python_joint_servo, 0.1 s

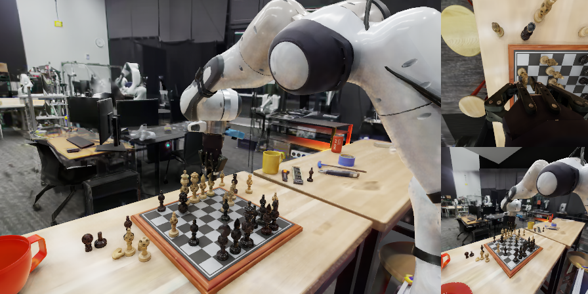R joints 34 33 -47 -98 28 119 -113, 655 -63 95, 0 0 -100, -100 0 0, 23. Camera 28 472 418, 72 -65 -25, -66 -75 5
arm.servo_j([0.590, 0.579, -0.818, -1.711, 0.486, 2.084, -1.964])
arm.gripper.move(0.023)

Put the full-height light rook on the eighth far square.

arm.servo_j([0.586, 0.584, -0.819, -1.701, 0.484, 2.073, -1.960])
arm.gripper.move(0.022)
